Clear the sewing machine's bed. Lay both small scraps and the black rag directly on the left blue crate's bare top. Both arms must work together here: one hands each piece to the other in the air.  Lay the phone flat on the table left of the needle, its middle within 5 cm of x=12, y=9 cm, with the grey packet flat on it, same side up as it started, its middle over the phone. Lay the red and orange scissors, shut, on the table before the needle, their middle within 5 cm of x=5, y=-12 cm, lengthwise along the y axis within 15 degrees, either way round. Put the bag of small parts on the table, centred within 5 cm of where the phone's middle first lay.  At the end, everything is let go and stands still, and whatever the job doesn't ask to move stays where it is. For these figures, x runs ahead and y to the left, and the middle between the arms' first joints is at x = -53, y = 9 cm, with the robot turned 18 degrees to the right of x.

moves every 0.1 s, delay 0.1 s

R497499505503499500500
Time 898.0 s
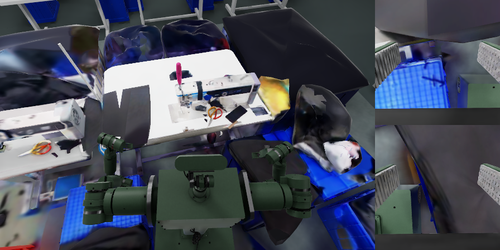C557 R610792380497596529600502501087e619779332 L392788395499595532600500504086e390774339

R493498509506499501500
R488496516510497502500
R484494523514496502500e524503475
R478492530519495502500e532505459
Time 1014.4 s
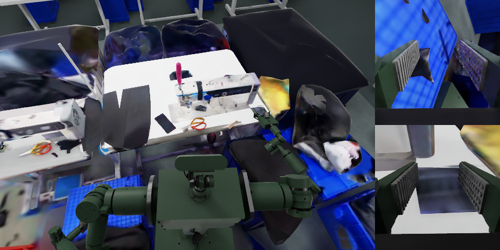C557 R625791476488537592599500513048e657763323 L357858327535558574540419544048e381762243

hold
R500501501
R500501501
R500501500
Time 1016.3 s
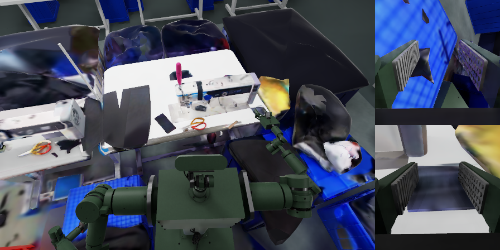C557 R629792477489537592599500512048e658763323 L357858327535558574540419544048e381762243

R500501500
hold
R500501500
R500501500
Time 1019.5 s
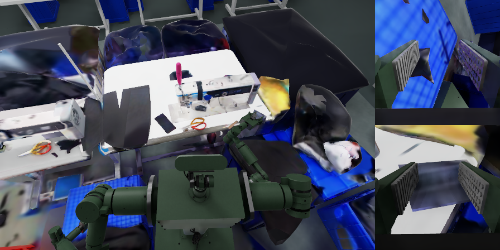C557 R627793463567543561567501426048e597772343 L357858327535558574540419544048e381762243

R495501492497517504500
R496501492498518504500
R497501494499514503500
R497501496499509503500
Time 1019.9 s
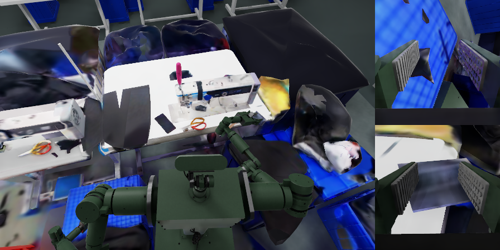C557 R626793459579548540545501411048e587760356 L357858327535558574540419544048e381762243

R498502498499504502500
R499502500
R499497499
R499491499
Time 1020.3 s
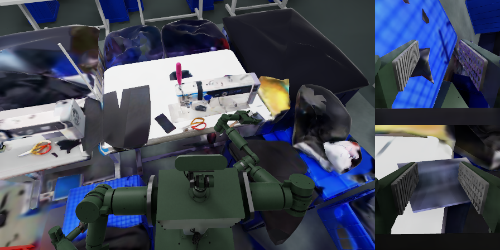C557 R625793458580550535539501408048e585756359 L357858327535558574540419544048e381762243

R502489499501491500500
R503490498502482499500
R506497494503476498510
R506500494503472498510
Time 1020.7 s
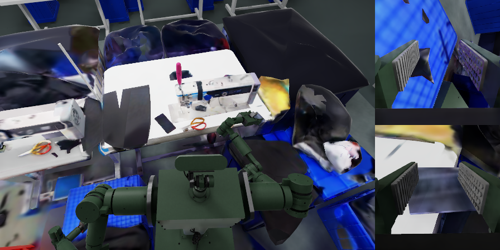C557 R625789458572549550557501418049e592767349 L357858327535558574540419544048e381762243

R508502491503471499515
R507501491503471498510
R508500491503471498513
R508503491503471498509
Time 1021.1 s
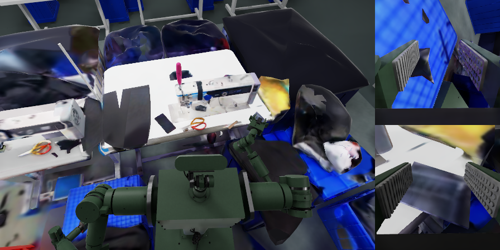C557 R627789456542544579588503452063e615781323 L357858327535558574540419544048e381762243

R508501492503471498513
R509500491502472497510
R509499492502475498512
R509500493502478498508
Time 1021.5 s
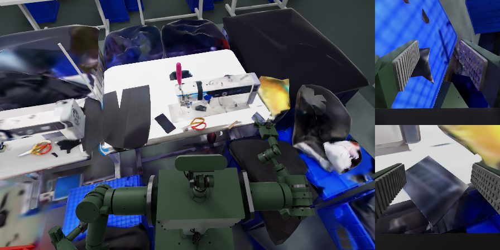C557 R628789453503539592600503496076e645776304 L357858327535558574540419544048e381762243

R508500495502484498508
R508500497501490498505
R503500499500495499500
R502499500
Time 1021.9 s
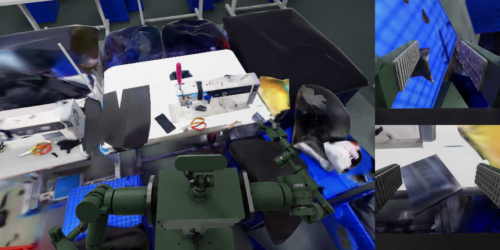C557 R631789451483537591598501518082e664762299 L357858327535558574540419544048e381762243

hold
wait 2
R497499504501500500495
R494499508501500500495
R491500512500500500483
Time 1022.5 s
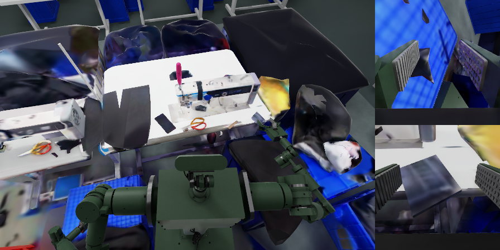C557 R630789452483537591598501518081e664762300 L357858327535558574540419544048e381762243

R489499515500500500485
R488498516500500500479
R489499516500499500490
R492502512501499500489
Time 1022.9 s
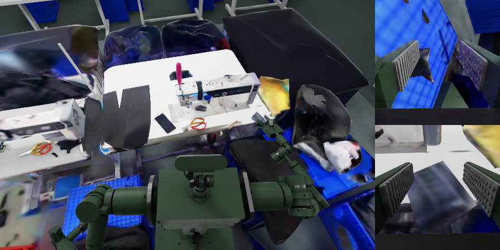C557 R625789459483537591598500518055e661764306 L357858327535558574540419544048e381762243

R495506507
R497508503
R499507501
R500504500e502498500
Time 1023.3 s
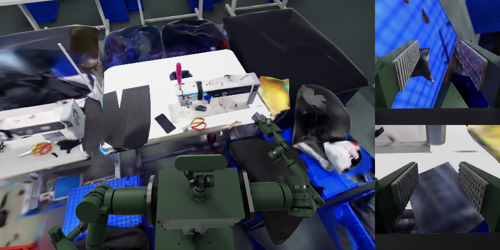C557 R623791461482537591598500519048e659766309 L357858327535558574540419544048e381762243

R501502500e503497500
R501502500
hold
R500501500
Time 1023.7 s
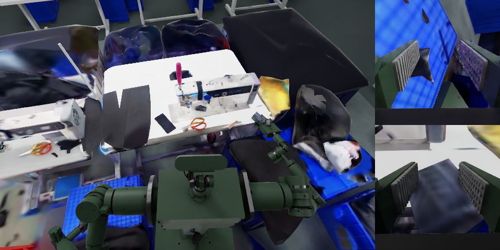C557 R623792461482536591598500519048e659766309 L357858327535558574540419544048e381762243

R500502500
hold
hold
hold
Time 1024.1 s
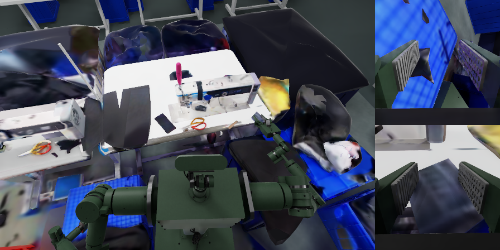C557 R623792461482536592598500519048e659766309 L357858327535558574540419544048e381762243

hold
R500501500499503500500
R500500500499506500500
R499500501500505500500
R499501501500504500500
R499501501500507501500
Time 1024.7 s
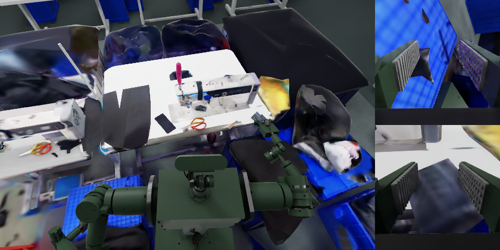C557 R624792462489537592599500512048e653771309 L357858327535558574540419544048e381762243

R499500501500509501500
R498500501500507500500
R498501501500505500500
R499501501500509501500
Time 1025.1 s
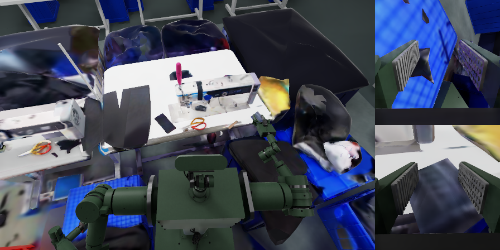C557 R624792462499537593600500501048e643777310 L357858327535558574540419544048e381762243

R499500502500513501500
R498500502500509500500
R498501501500505500500
R499500501500508500500
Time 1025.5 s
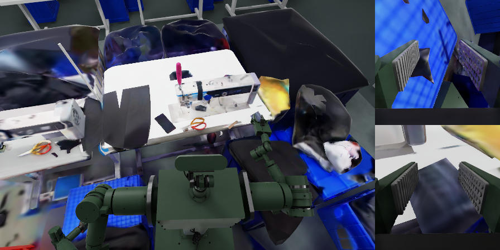C557 R624792463512537592599500487048e630782312 L357858327535558574540419544048e381762243

R499500502500512500500
R498500502500511501500
R498500501500508501500
R498500501500504500500
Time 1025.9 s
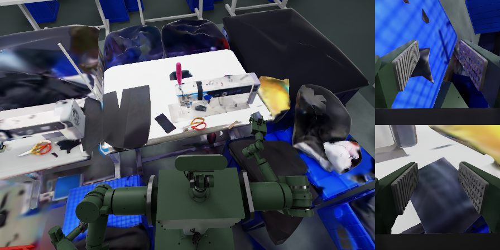C557 R624792463526537589596500472048e620784316 L357858327535558574540419544048e381762243

hold
R500495500
R500489500
R500488494500494500508
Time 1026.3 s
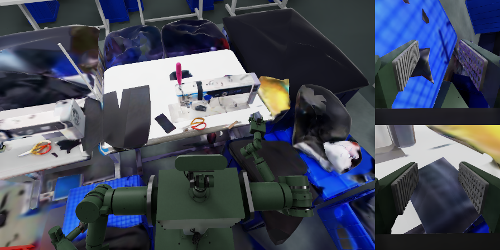C557 R623792463528537588595500470048e619784316 L357858327535558574540419544048e381762243

R501489488501487500508
R504494480501482500520
R504498475500479500517
R505500477499480499523
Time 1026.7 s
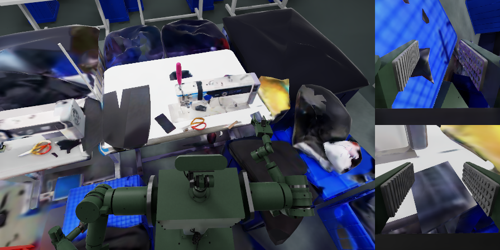C557 R623788457507537593600501492062e634780307 L357858327535558574540419544048e381762243

R505500478500481499515
R507500484500487499514
R504501491499493499508
R502500496500497499505
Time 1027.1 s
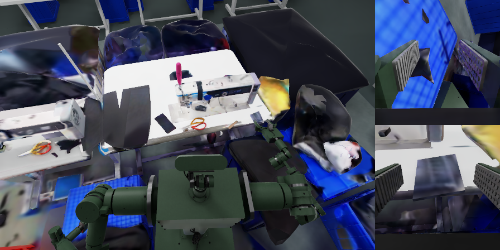C557 R624788449485537592599501516081e657768297 L357858327535558574540419544048e381762243

hold
hold
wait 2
R499502503501499501500
R499505506501498501500
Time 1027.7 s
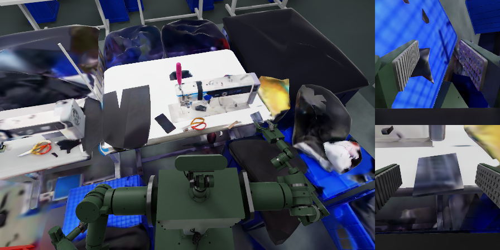C557 R625788449483537591598500518082e660766297 L357858327535558574540419544048e381762243

R499510509502497500500
R498512512502497500500
R498512509501498500500e503497508
R499510506e503497505
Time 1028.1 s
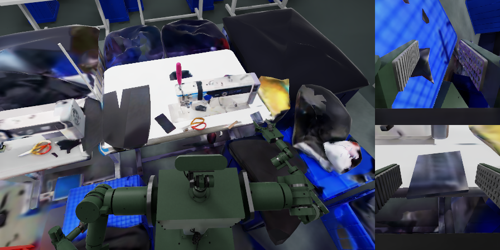C557 R624792453479534592598501522082e660766299 L357858327535558574540419544048e381762243

R500509504
R500507503
R499504502500499500495
R499501500500499500495
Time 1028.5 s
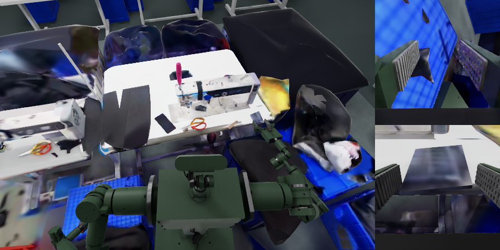C557 R624796454479534592597500523082e660765300 L357858327535558574540419544048e381762243

R500500500501500500495
R500500500500500500495
R500500500500500500495
R500499500500500500495
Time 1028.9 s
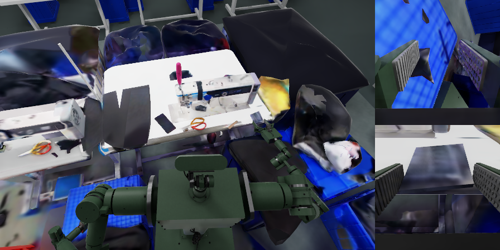C557 R624796454478534592597500523076e661765301 L357858327535558574540419544048e381762243

R500501500500500501495
R500500500500500501495
R500500500500500500495
R500500500500500500495
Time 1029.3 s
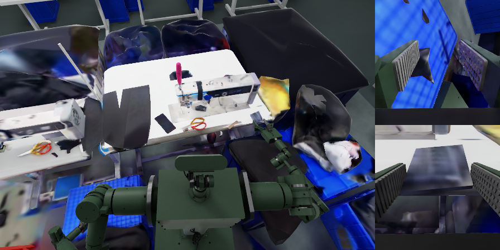C557 R623796454478533592597500523072e661765301 L357858327535558574540419544048e381762243

R500500500500500500507
hold
hold
hold
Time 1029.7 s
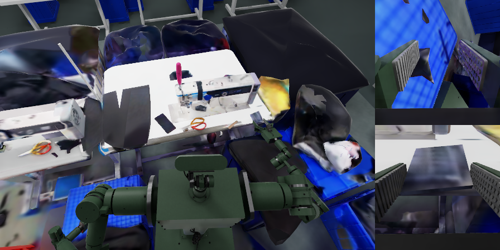C557 R623796454478533592597500523071e661765301 L357858327535558574540419544048e381762243

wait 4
R500495500
R500489500
R500486500
R500486500
R500492500
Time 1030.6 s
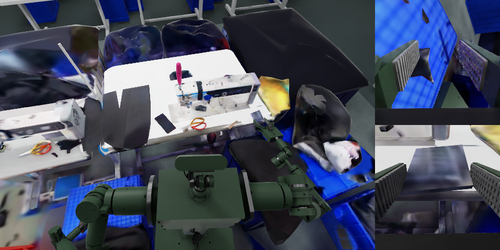C557 R624792454478534592597500523071e662764301 L357858327535558574540419544048e381762243

hold
hold
hold
R493498499
R487497498
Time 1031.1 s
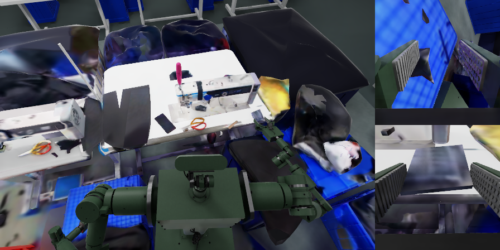C557 R623790454478534592597500523071e662763301 L357858327535558574540419544048e381762243

R474493497
R463490496
R455489494
R451490494
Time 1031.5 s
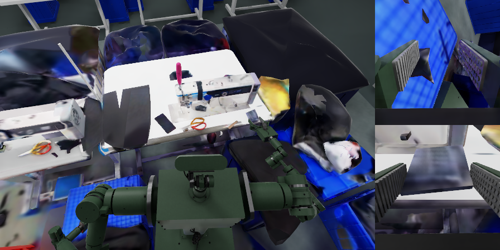C557 R611787452478534592597500523071e656769302 L357858327535558574540419544048e381762243

R446493493500497501500
R443495493500496501500
R441497493500496500500e465518509
R439498493501496500500
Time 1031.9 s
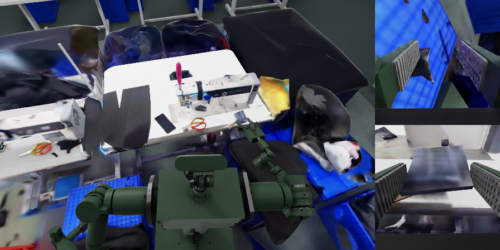C557 R588785449475534591596500527071e644776306 L357858327535558574540419544048e381762243

R439498492500496500500
R439499492500496501500
R440498493501496501500
R440499492500496500500
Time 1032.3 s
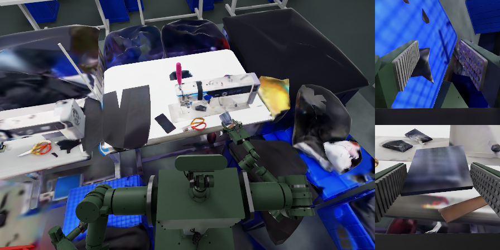C557 R561784445469533589595500532071e627782309 L357858327535558574540419544048e381762243

R439498492500496500500
R440498492500496500500
R439498492500496500500
R440498493500496501500
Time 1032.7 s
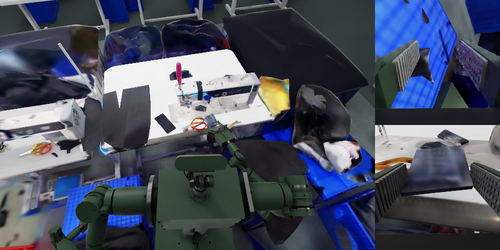C557 R535784441464534587593500538071e611784312 L357858327535558574540419544048e381762243

R442499494500495500500
R441499494500495500500
R445499497500495500500
R445499498500495500500
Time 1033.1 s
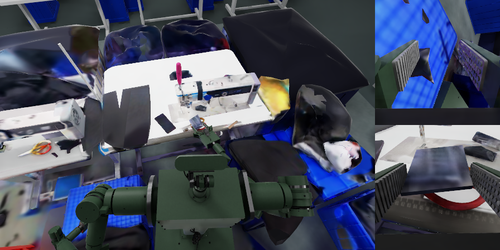C557 R510784438458534584590500544071e597783316 L357858327535558574540419544048e381762243

R448500501500494500500
R450500503500493500500
R454501506500494500500
R455502508500493500500
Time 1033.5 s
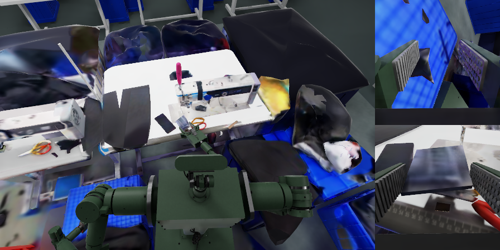C557 R487785438451534580585500552071e586779323 L357858327535558574540419544048e381762243

R456502509500492500500
R457502510500493499500
R459502509499493499500
R462504509499493499500
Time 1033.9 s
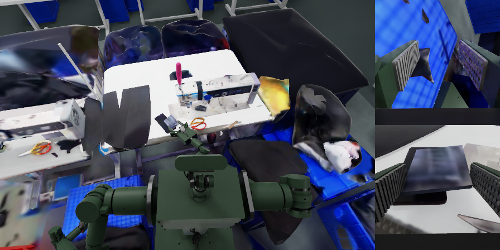C557 R468786442442535574579500562071e578773332 L357858327535558574540419544048e381762243

R477508506499496498500
R490510502498499498500e498490514
R496510501498499498500e502493512
R500509502498499498500
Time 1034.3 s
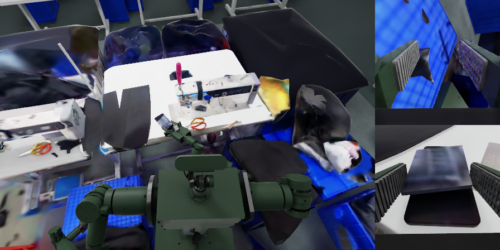C557 R458790443439538569575500566071e573767339 L357858327535558574540419544048e381762243

R500505501499500499514
R500501500500500500514
R500500499500500500512
R500500500500500500505
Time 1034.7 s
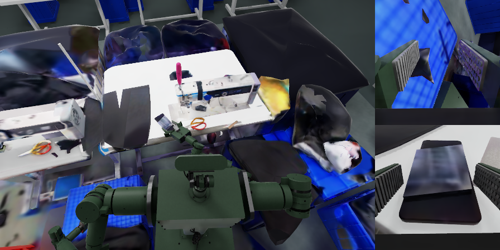C557 R459792443439540569575500566081e573766340 L357858327535558574540419544048e381762243

hold
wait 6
R501494498
R503489497
R511481495
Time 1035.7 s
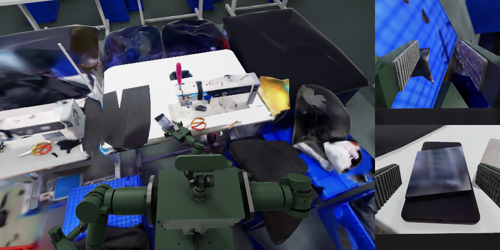C557 R459790443439540568575500566083e574767340 L357858327535558574540419544048e381762243

R519474493501501500500
R537484497502503502490
R551495502503503503490
R556502506503503502484
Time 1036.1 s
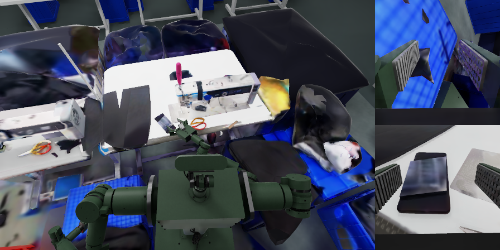C557 R471782442440537571576500565078e583771339 L357858327535558574540419544048e381762243

R557503508503504502492
R556503514503504502492
R554504519502503501500
R552505525500503500500e538498508
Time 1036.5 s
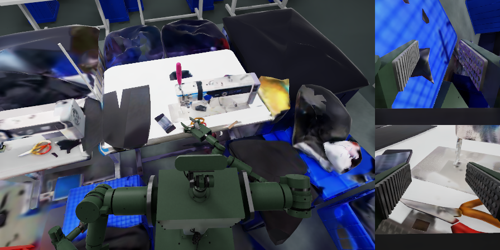C557 R495782447442532575580500561063e600777335 L357858327535558574540419544048e381762243

R550505530
R547504534500502500500
R547505536499503499500
R540505530
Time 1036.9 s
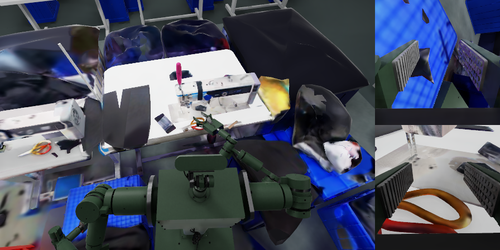C557 R516785460445532577581501558061e615774340 L357858327535558574540419544048e381762243

R534503526500501499500
R524503519
R515501512500501500500
R507501505
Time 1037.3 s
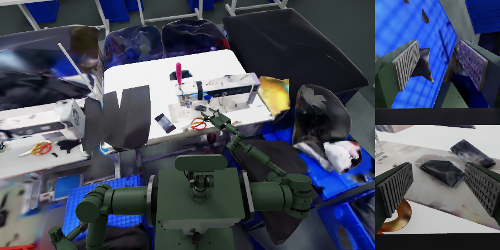C557 R528786470446533578582500557061e623770345 L357858327535558574540419544048e381762243

hold
Re503497503
Re503497503
hold
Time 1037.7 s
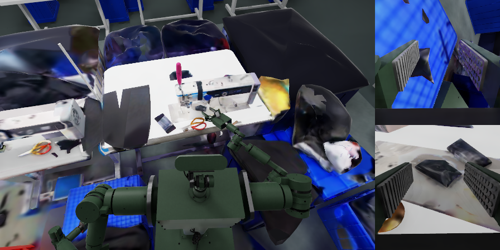C557 R529786471447533578583500556061e624769346 L357858327535558574540419544048e381762243

hold
hold
hold
hold
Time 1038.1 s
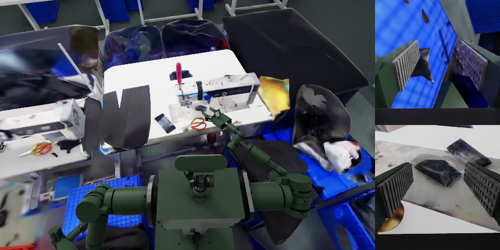C557 R529786471447533578583500556061e624769346 L357858327535558574540419544048e381762243

hold
hold
R496500505499500499493
R492501510499500499493
R489500514500500500485
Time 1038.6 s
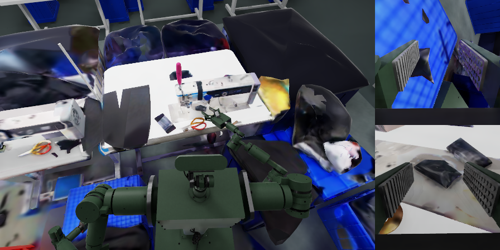C557 R528787473447534578583500556056e623767348 L357858327535558574540419544048e381762243

R487501517499500499491
R486501517499500499485
R486500517499500500491
R487502516499500499486
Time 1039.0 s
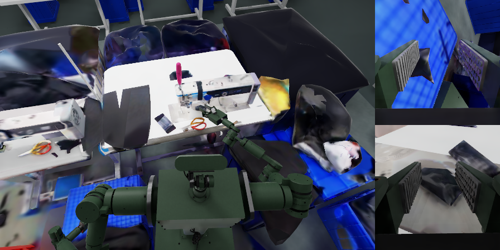C557 R523787480448536577583500556037e616764354 L357858327535558574540419544048e381762243

R488502516499500499493
R493505509500500500495
R498507502
R499507500e501499501
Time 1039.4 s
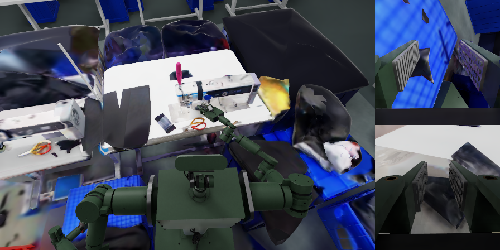C557 R519789485448536577583500556026e610761358 L357858327535558574540419544048e381762243

R499503500e502497503
hold
R501502500
R501502500
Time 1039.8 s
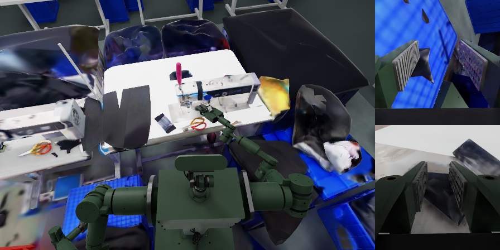C557 R518790485448536577583500556026e611760358 L357858327535558574540419544048e381762243

R500502500
hold
hold
hold
